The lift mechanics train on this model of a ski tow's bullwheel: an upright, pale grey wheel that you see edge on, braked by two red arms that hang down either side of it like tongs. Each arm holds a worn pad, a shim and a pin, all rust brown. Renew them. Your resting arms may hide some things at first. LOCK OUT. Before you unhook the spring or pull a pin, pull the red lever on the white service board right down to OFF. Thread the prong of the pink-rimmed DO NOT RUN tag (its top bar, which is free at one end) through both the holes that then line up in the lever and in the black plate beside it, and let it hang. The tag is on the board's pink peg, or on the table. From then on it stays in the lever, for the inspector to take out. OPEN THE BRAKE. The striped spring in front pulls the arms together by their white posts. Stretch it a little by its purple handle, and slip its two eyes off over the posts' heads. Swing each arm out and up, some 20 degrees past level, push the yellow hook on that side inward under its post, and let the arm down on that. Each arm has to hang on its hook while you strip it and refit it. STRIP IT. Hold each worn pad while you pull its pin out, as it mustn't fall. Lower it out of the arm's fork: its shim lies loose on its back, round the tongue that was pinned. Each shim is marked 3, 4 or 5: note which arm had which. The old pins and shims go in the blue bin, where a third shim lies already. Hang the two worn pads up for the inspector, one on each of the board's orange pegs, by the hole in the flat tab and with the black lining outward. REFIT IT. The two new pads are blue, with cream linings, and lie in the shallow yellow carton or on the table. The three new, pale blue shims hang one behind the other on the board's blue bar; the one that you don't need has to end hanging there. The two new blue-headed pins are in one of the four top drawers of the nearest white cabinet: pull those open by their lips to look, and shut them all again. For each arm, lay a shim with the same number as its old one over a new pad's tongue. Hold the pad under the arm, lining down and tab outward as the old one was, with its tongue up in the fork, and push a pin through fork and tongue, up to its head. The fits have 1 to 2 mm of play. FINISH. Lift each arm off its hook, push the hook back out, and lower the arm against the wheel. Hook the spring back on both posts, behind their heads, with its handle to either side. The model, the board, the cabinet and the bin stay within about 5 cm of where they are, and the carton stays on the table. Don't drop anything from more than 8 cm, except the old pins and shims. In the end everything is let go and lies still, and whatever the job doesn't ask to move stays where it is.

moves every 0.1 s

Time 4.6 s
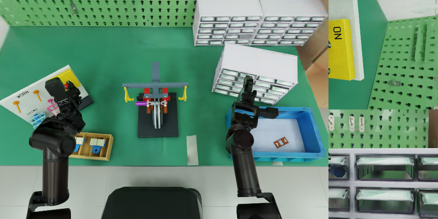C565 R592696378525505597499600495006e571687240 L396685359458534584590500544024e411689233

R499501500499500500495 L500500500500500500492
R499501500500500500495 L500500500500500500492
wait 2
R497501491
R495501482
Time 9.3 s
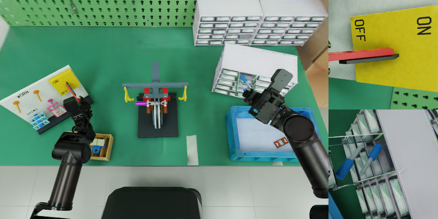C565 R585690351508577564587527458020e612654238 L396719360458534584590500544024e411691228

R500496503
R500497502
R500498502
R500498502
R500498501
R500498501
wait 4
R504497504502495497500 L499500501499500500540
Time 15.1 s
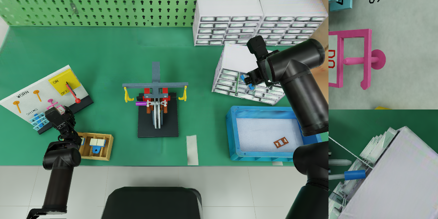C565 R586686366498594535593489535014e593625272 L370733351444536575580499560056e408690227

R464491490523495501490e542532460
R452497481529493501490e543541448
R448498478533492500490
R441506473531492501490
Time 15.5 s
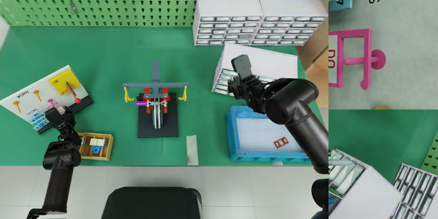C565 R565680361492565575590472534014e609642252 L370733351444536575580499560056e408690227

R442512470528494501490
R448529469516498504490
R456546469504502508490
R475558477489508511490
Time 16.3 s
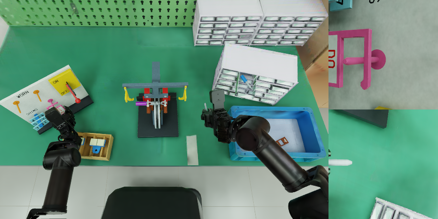C565 R547718344490579560599502515014e602662247 L370733351444536575580499560056e408690227

R516551497470513512490
R512546499475512510490
R510543500480510508490
R505536499488505505490
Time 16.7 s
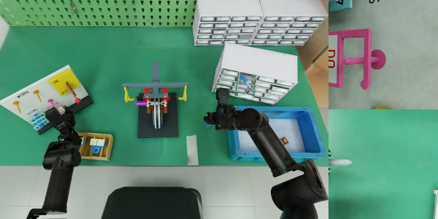C565 R552738342484594532598517497014e593664255 L370733351444536575580499560056e408690227

R504529501495503502490
R501519501
R500513501
R500506501
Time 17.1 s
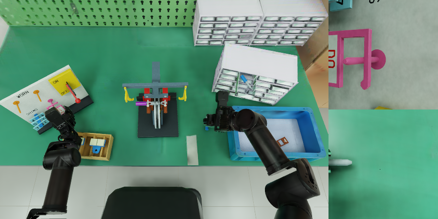C565 R552745342484594529598519495014e589665257 L370733351444536575580499560056e408690227

hold
hold
hold
R501500501500500500514 L500495500
R501499501500500500512 L501491499
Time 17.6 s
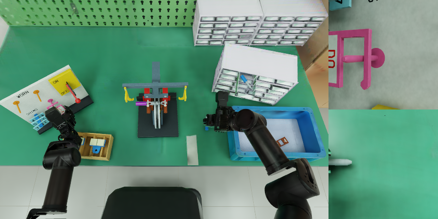C565 R552746342484594529598519494019e590665257 L370732351444536575580499560056e408690226

R501489499500500499510 L505491492
R502479498 L509495484
R507459500504500500500 L516498477
R513445500507501500500 L520497474500502500490
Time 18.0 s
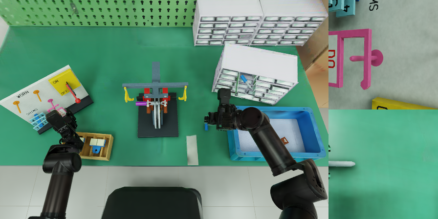C565 R553734341485594531598518495025e594663255 L375729345444535575580499560056e407691219

R518438504510502499500 L526497480500512499490
R520439506513503498500 L530498487499521498490
R521439507514503498500 L532497496500513501490
R521440505513503498500 L534498504502503504490
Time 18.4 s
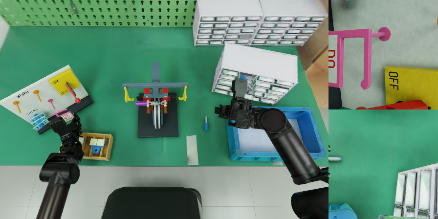C565 R561710344488587548598517494025e605658247 L387728342458535584590499545056e405690212

R526441508513506499500 L521500520504491503490
R530443509513509500500e516491482 L499501530505480504490
R537457511511516502500e511497483 L490499534503486502490
R540469513508521505500 L488499533501497499490
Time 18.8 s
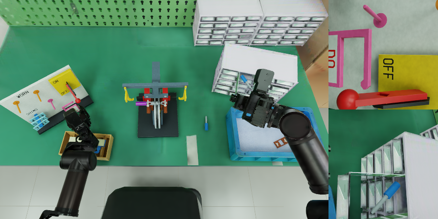C565 R574689349497578563596520479025e611654241 L387729352443530577581500559056e415693225

R536489510503520505500 L485497523
R529499509501518505500 L489498514
R518505506500512504500 L495499506
R510505503500507503500 L497499502
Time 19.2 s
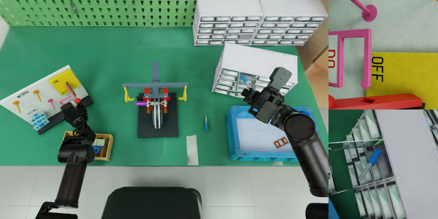C565 R583688352506576564588526460025e611656239 L384728357443529577581500559056e415691231

R505502501500503502500 Le493497502
R503501501 Le493497501
R501499501
hold
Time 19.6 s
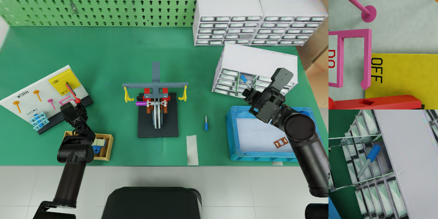C565 R585689352507577564587527458025e610656239 L384728358443529577580500559056e414691231

hold
hold
hold
hold
hold
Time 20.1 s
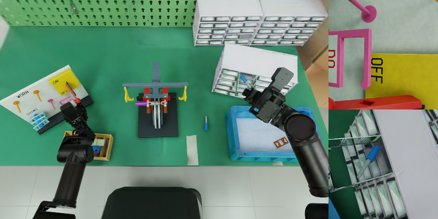C565 R585689352507576564587528458025e610656239 L384728358443529577580500559056e414691231

hold
L503499501
L505499503
L507500505
L507500505499500499490
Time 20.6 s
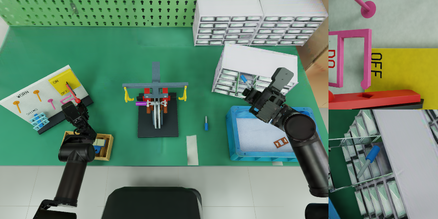C565 R585689352507576564587528458025e610656239 L385728359443530577580500560056e414691232

L507500504
L507499505
L508500505
L507500504e497497506
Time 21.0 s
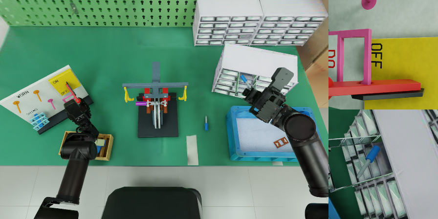C565 R585689352507576564587528458025e610656239 L388728360443530576580499560056e415691234

L507500504e496497506
L507500505
L507500505
L507500505
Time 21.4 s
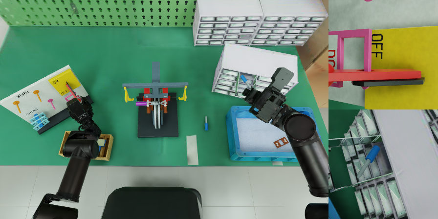C565 R585689352507576564587528458025e610656239 L390728362443530577580500560056e415690236

L506500504
L506500504
L507500504
L506500504
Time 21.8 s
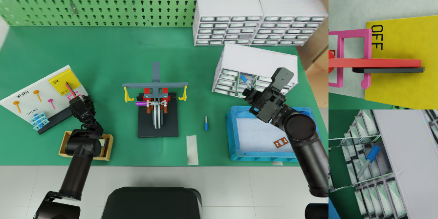C565 R585689352507576564587528458025e610656239 L392728363443530577580500560056e416690238

L504500502e496497504
Le495497502
hold
hold
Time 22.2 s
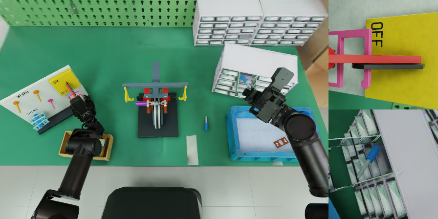C565 R585689352507576564587528458025e611656239 L393728364443530577580500560056e415689239

hold
R503498503503497496495 L501500500500500500523
R505496506507493493495 L501500500500500500523
R510492510513486486500 L500500500500500500520
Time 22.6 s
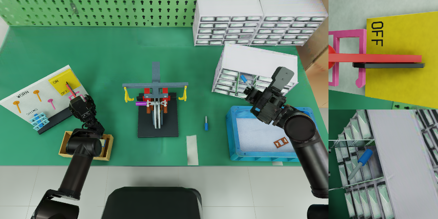C565 R586686355507570571591524468022e612655238 L393728364443530577580500560074e415689238

R514490513517480480500 L500500500500500500506
R515490514517478478500 L506497492
R514492514516477478500 L512493483
R513494515513475478500 L517493476
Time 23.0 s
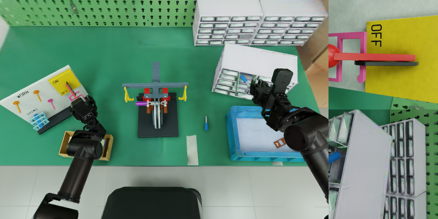C565 R591680363497547588600497504021e616649234 L396725360443530576580500560078e414690235

R515496516511475477500 L519493473
R513500518499477479500 L515495479e491502482
R509505518487479479500 L510498486e492500489
R501502516477488486500 L504499494
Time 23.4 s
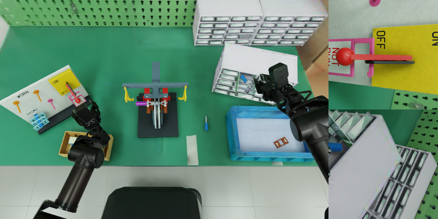C565 R596684368484559579588472538021e614644241 L401723353443530577580500560078e412691228

R494505511469498492500 L502501498
R487503511468500494500
R487503511469501494500
R491509510477501495500
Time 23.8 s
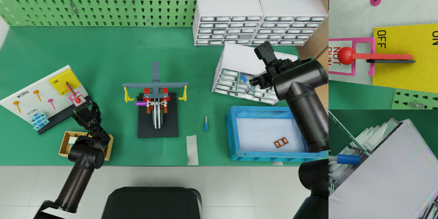C565 R592690370489589544586486549021e599635266 L401723353443530577580500560078e412691228

R495515509485501496500
R502522503492501497500
R500522502497500498500
R502519500
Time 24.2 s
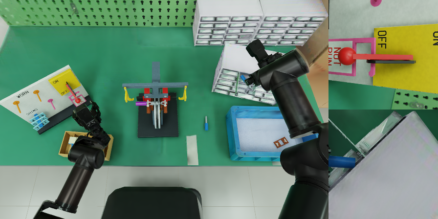C565 R591697373492593535586488550021e588632274 L401723353443530577580500560078e412691228

R501517499
R502510499
R504506498
R505503497
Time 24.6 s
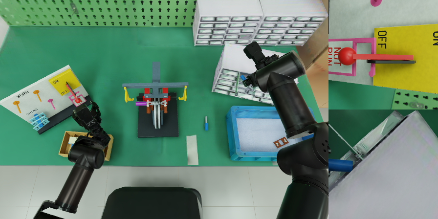C565 R590699373492593535585488551021e587634275 L401723353443530577580500560078e412691228

R504503497
R504503497
R505503498
R504503498
R504503498e501505498
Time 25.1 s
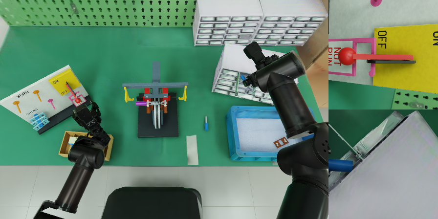C565 R591699373492593535585488551020e587634275 L401723353443530577580500560078e412691228

R504503497
R504503497500501500479
R504502498500501500480
R503501499500501500486
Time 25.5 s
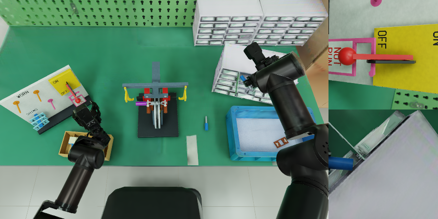C565 R591700373492593535585489551014e587635274 L401723353443530577580500560078e412691228

R503501499500501499486
R503501499500501499486
R503501499
R503501499
R503501499
R503501499
R503501499
R503501499
R503501499
R503501499
R503492497
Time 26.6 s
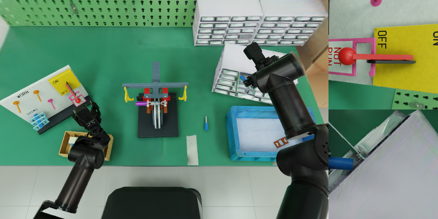C565 R591700372492593535586488550014e588634274 L401723353443530577580500560078e412691228

R502483496
R502471496
R499464497
R492469497501497501490
